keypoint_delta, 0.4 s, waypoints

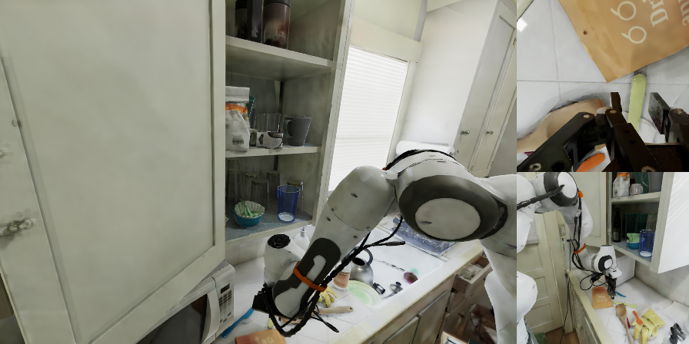R 95 695 587, 5 99 13, -96 2 26, 33. Camera 943, 1 26 97, 100 -5 0

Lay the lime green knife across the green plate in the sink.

R494557527496499507505498506
